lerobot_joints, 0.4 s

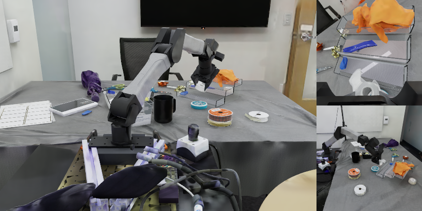R joints -36 148 131 -31 -17 9, 536 -319 92, 70 -14 -70, -49 -81 -32, 46. Camera -841 -113 465, 95 0 -32, 0 -100 0
{"j1.pos": -35.9, "j2.pos": 147.9, "j3.pos": 130.8, "j4.pos": -30.6, "j5.pos": -17.0, "j6.pos": 8.8, "grip.pos": 62}

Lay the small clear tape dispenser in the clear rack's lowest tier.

{"j1.pos": -37.9, "j2.pos": 156.3, "j3.pos": 137.7, "j4.pos": -17.8, "j5.pos": -35.4, "j6.pos": -6.3, "grip.pos": 37}
